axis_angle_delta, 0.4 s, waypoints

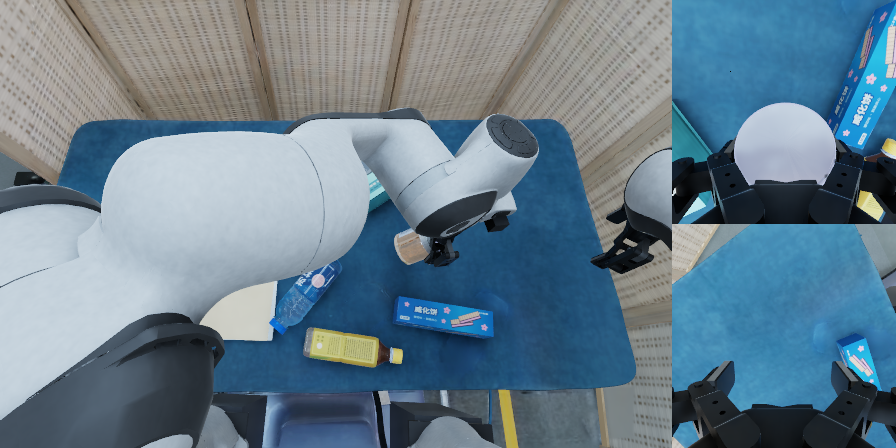R 374 -451 278, 0 0 -100, -87 49 0, 85. L 398 -177 162, -7 7 -100, -98 -20 5, 67. Camera 154 5 838, 37 0 -93, 5 -100 2

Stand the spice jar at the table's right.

right position: 0.0 0.0 0.0
left position: 0.6 -5.8 0.2; rotation: -0.97 -0.16 -0.19 21.7; gripper: 2.7
